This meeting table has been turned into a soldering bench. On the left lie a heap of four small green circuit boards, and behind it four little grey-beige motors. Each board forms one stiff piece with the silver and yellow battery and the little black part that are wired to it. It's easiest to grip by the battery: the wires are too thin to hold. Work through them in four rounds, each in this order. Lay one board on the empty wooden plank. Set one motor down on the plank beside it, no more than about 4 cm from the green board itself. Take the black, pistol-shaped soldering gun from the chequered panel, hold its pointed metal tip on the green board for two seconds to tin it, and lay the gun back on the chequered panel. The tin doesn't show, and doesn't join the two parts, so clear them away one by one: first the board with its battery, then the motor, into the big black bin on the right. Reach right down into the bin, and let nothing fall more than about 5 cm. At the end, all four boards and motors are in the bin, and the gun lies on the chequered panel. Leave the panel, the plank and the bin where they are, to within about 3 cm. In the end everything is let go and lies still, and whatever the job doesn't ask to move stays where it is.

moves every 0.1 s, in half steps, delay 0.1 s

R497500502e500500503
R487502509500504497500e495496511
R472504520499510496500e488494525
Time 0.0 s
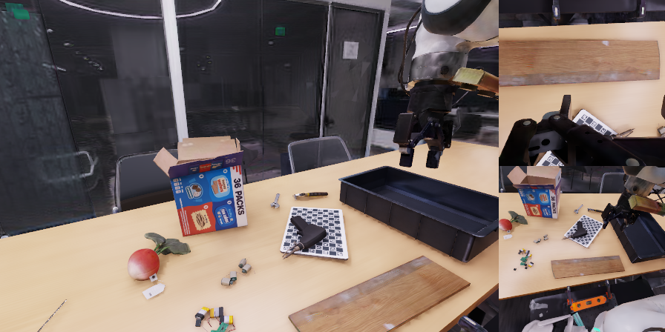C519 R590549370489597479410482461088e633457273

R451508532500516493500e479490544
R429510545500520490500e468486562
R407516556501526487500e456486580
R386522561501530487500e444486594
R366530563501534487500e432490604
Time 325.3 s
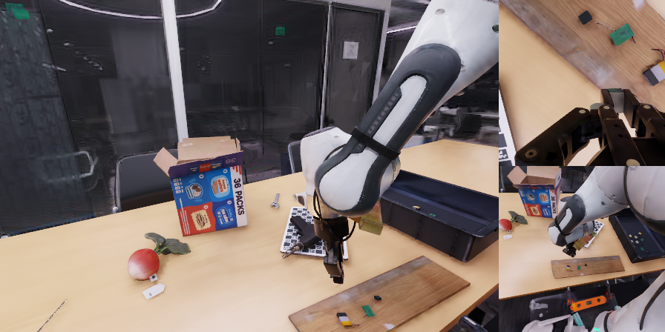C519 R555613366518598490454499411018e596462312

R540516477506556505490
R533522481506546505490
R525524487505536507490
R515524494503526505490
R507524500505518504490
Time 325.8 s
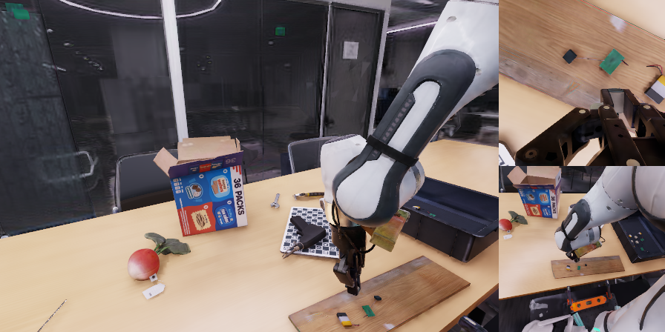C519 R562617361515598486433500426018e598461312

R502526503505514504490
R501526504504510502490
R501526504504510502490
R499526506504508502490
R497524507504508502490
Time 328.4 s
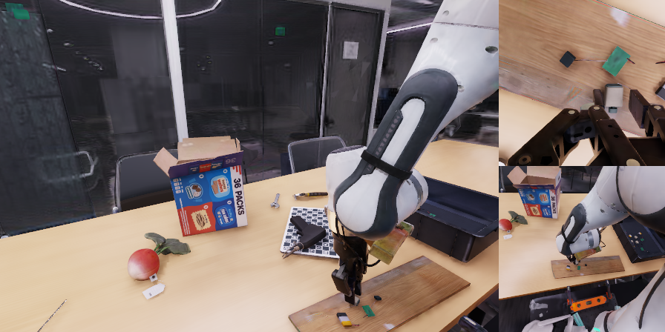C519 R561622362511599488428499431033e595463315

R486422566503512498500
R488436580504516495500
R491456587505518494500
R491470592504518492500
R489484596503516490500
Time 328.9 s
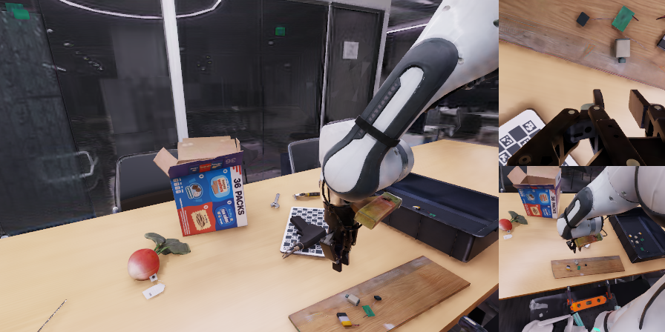C519 R557610375508599490423500436033e599461313

R487494597501514492500
R485502601501514492500
R485506601501516492500
R483506600501518492500
R480506600501520492500
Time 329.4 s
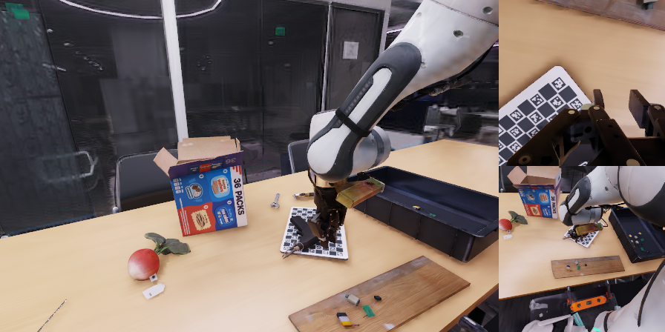C519 R555607393507600493419502442033e595465319

R477506599500520493500
R477506599500520493500
R477508599501520494500
R477508599501520494500
R477508599501520494500
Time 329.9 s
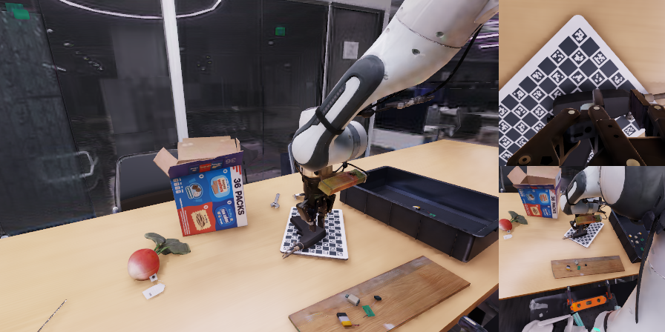C519 R552607411507600496414504450033e590471327

R476508595501520494500
R480510573498516494500
R482510561498514494500
R482510551498512494500
R485508548498512494500
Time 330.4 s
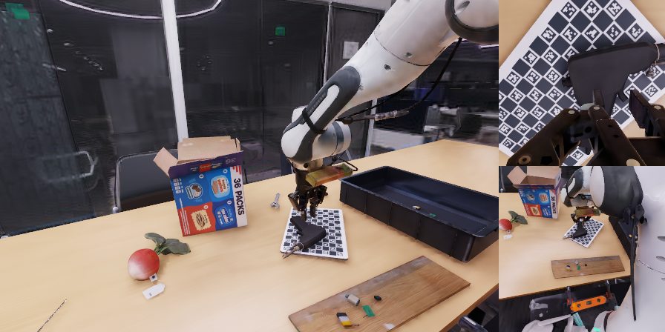C519 R549607427507600498410506457033e586479335

R487506541498512494500
R490506531497510495500
R490506524497510495500
R491506521498510497500
R491506519498510497500
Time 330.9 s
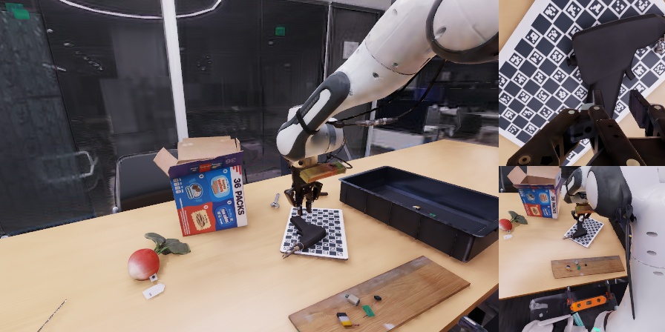C519 R548607433507600498409506460033e585483338

R493506517497508495500
R492506516497508495500
R492506513497508495500
R493506507497508495500
R496508501497506495500
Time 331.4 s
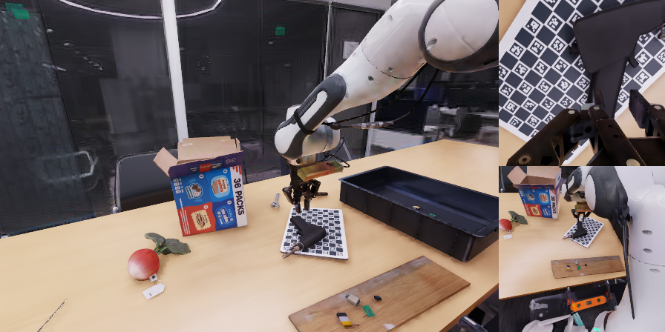C519 R547607437507600499408506462033e584485340

R496506498497506495500
R498506497497506495500
R498506497497506495500
R496504498497504495500
R497504500
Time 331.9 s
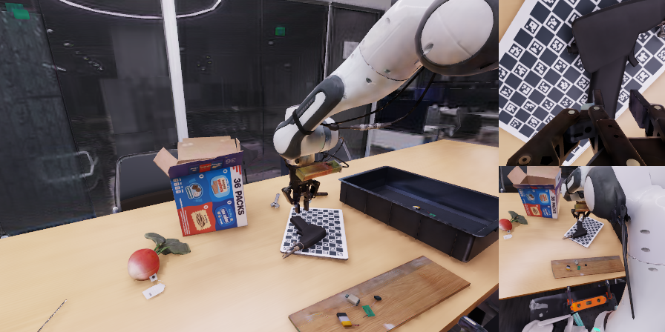C519 R547608437508600497407507464033e583486341

hold
hold
hold
hold
R503498498
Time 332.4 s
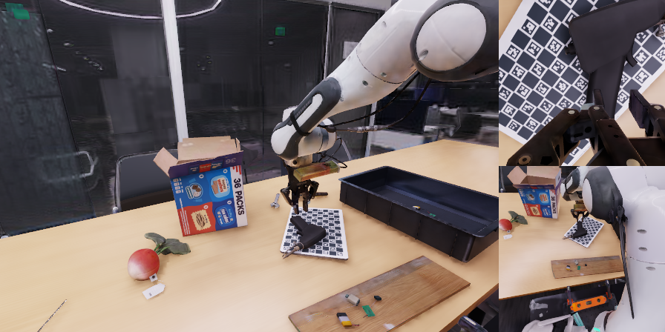C519 R546608437509600497407507464033e583487341

R503498498
R503498498
R503498498
R503498498
hold
hold
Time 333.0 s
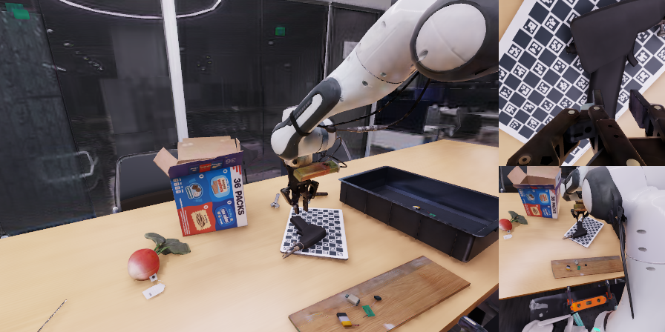C519 R546608437510599497407508464033e582487341

hold
R503526498501500502540
R505548497501500502540
R504552499501500502540
R502562503502500503536
R499560506502500503527
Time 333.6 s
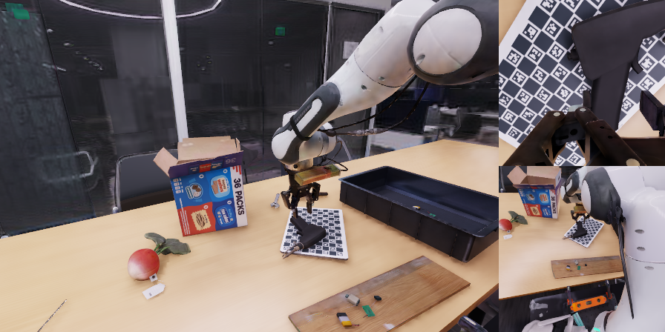C519 R548613436511599496407509464062e582489342

R497554507503500505518
R496548508503500505509
R494540509505500507500
R493532507503502508500
R493528507503502508500
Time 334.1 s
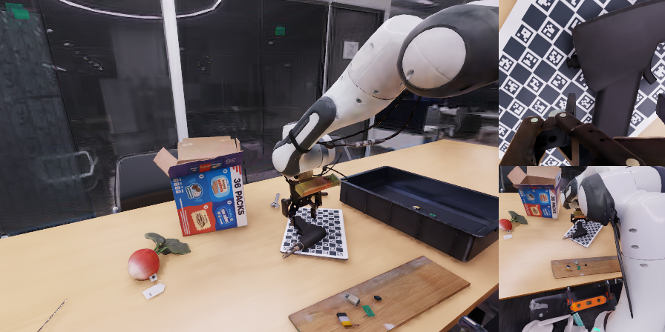C519 R549620436512599496407510463080e580492344

R492526506503502508500
R490528507503502508500
R492530506503502508500
R490526507503502508500
R490520507501502509500
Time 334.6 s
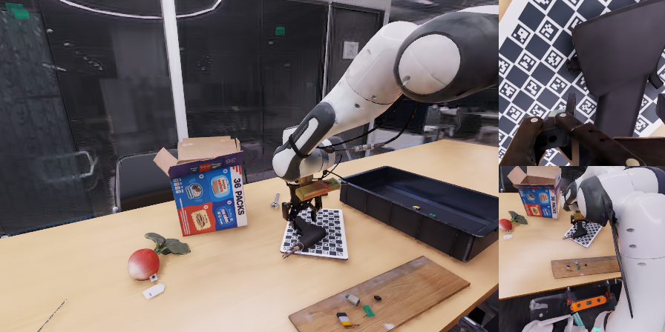C519 R549623436513599497407511464080e580494345

R489516505501502509500
R487512506501502509500
R487510506501502509500
R487510506501502509500
R490510507501500509500
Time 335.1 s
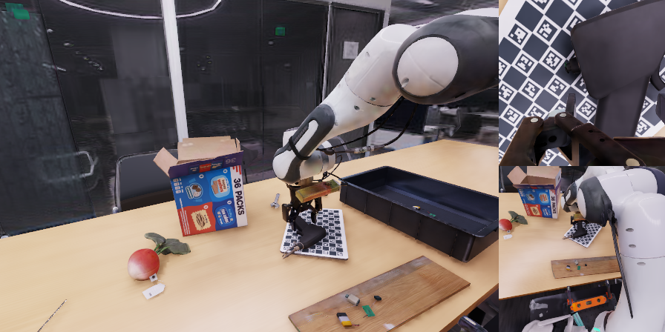C519 R549624436512599497407510464080e580494345

R493508505
R497506502
hold
hold
hold
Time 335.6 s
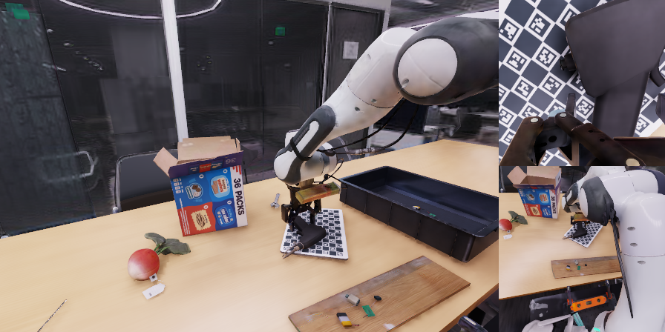C519 R548626437509600497407507465080e581495346

hold
hold
hold
R502498499500500497460
R502498499500500497460
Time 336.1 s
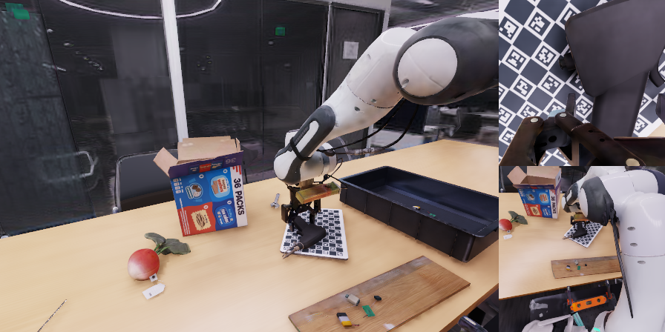C519 R548626437508600497407507464079e581495346

R502498499500500497460
R502498499500500497460
R502498499500500497460
R502498499500500497460
R502498499500502497460
